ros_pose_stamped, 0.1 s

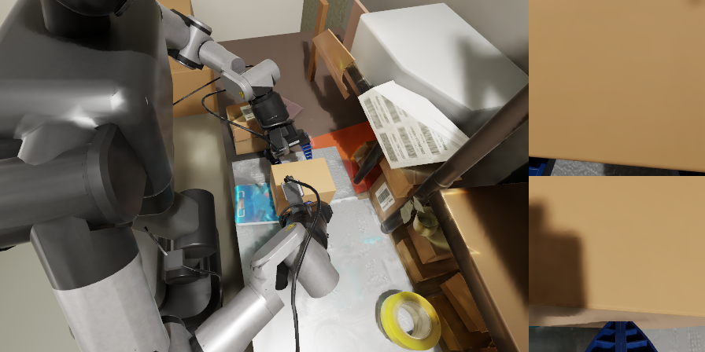R 359 -102 134, 30 67 -68, 91 1 41, 0. L 361 26 136, 34 -55 -76, -91 0 -41, 74. Camera 180 -392 807, 10 51 -85, 98 -19 0
right_pose: {position: {x: 0.3591, y: -0.1017, z: 0.1344}, orientation: {x: -0.591, y: -0.701, z: -0.383, w: 0.111}}
right_gripper: {position: 0.0000}
left_pose: {position: {x: 0.3610, y: 0.0258, z: 0.1363}, orientation: {x: 0.618, y: -0.707, z: 0.340, w: 0.054}}
left_gripper: {position: 0.0736}

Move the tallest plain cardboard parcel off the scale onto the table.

right_pose: {position: {x: 0.3881, y: -0.1005, z: 0.1334}, orientation: {x: -0.589, y: -0.699, z: -0.388, w: 0.117}}
left_pose: {position: {x: 0.3872, y: 0.0145, z: 0.1343}, orientation: {x: 0.621, y: -0.702, z: 0.345, w: 0.058}}
left_gripper: {position: 0.0729}
